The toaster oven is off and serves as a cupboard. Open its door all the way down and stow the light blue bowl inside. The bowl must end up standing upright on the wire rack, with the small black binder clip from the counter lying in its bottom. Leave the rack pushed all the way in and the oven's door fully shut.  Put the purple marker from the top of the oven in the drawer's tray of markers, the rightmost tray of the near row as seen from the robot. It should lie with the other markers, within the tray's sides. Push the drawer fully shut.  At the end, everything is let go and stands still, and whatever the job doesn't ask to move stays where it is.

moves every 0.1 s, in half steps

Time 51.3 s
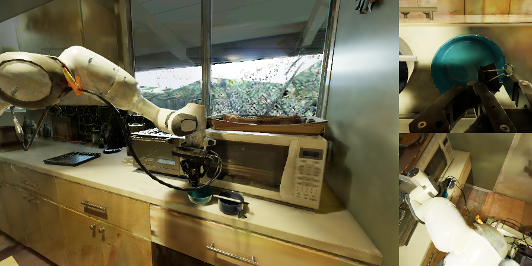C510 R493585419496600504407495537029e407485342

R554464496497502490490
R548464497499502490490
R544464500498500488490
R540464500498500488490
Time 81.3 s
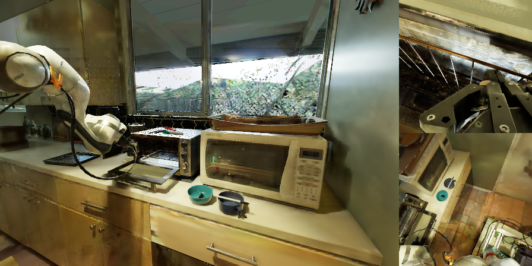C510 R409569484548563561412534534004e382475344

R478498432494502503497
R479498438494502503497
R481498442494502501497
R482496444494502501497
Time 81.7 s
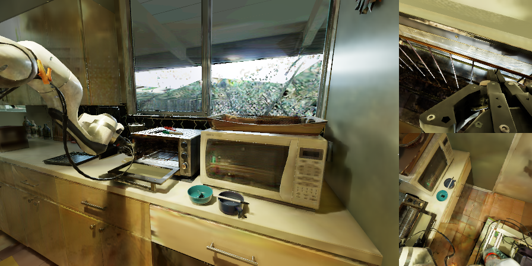C510 R408569479548564560412534534004e378473341

R485496450
R485496452
R485496452
R485496456
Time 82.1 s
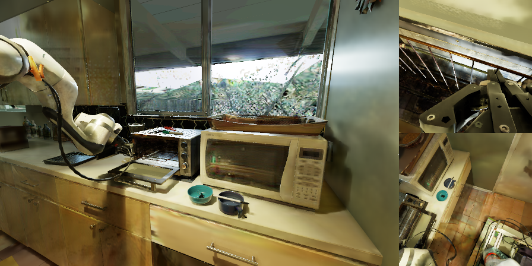C510 R407569476548565559412534534004e375472340

R488496459
R489496465
R491496469
R492496471
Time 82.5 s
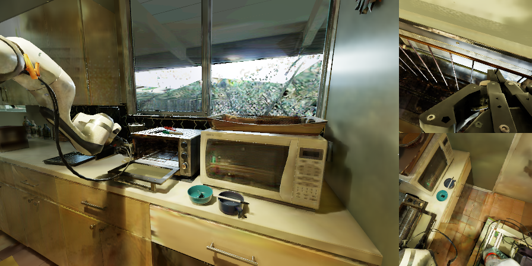C510 R406569475548565559412534533004e373472339

R492496473500502502514
R494496475500502500514
R495496481500502500513
R499496490
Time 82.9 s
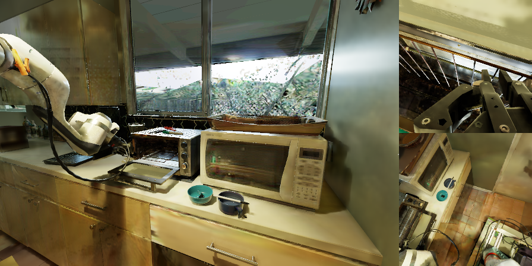C510 R405568472548565559412534534018e370471337

R499502496
R500506500
R500508502
R501508504
R501508504
R501508504
R501508504
R501508504
R501508504
R501508504
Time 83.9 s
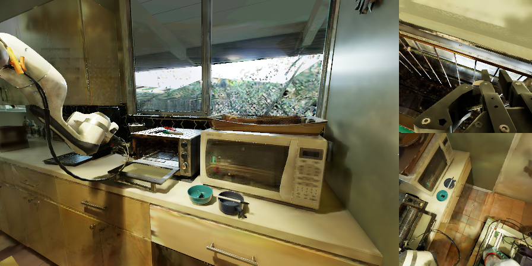C510 R405568471549565559413534534018e368470336

R501508504
R499506504
R498502502
hold
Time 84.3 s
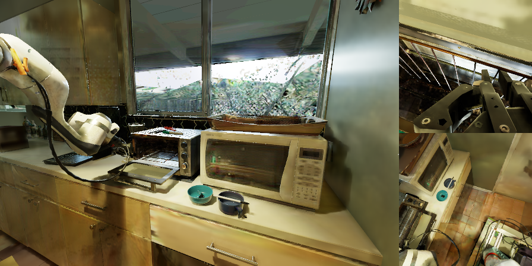C510 R405569472548566558412533534018e369471336

hold
hold
R495466497
R495434491
R517412467
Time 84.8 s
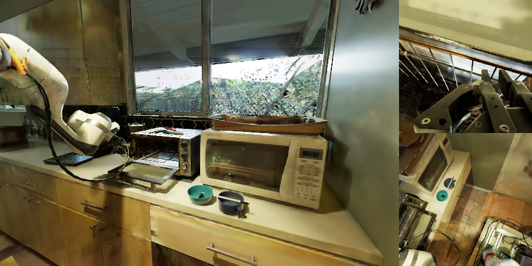C510 R404568472546568557411531534018e368470335

R546392441503500492500
R572408425495504495515
R581430419488506500515
R572452429482506505512
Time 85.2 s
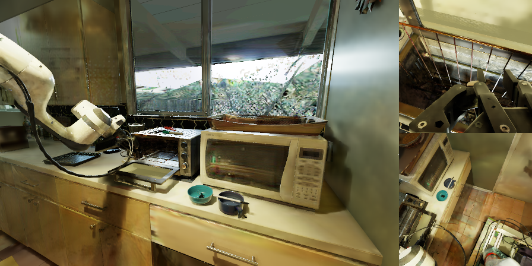C510 R415560463545572553411530535031e361469329

R569466435479506507500
R570476437475508510500
R566476442475508510500
R568472443475508512500
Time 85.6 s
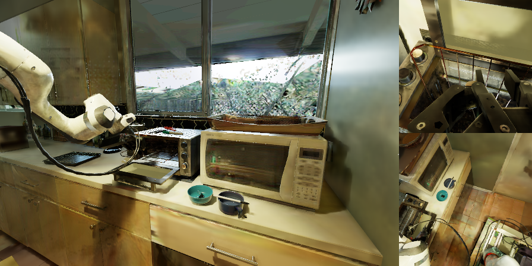C510 R426561454542582540411528535032e362468326

R571468447473508512500
R570468453476506514500
R571470459476506516500
R573478463474506516500
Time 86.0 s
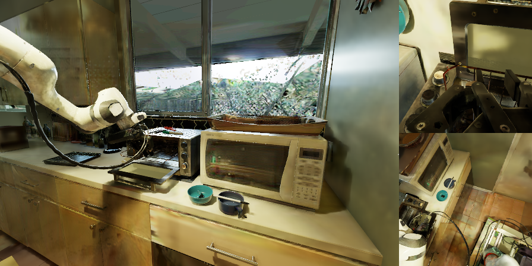C510 R438560444537589525411527536032e365468325

R570482469476506516500
R573490473476506516500
R577494474478506517500
R575494477482506515500
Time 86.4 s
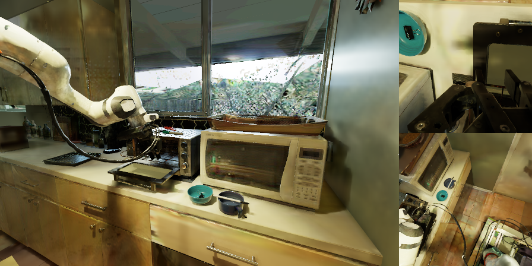C510 R448562437530595511410524537032e370469329

R582500478489504510500
R584504478495502505500
R585510475
R585514475
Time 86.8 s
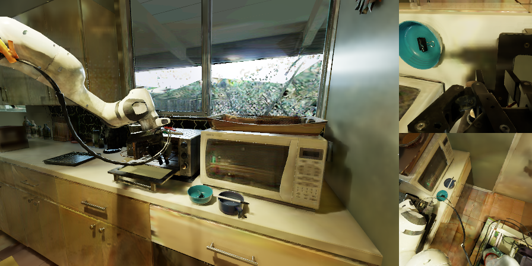C510 R459567431527596506410523538032e376471333

R588518479
R588520483506496499500
R587526485506496499500
R585530487506498497500
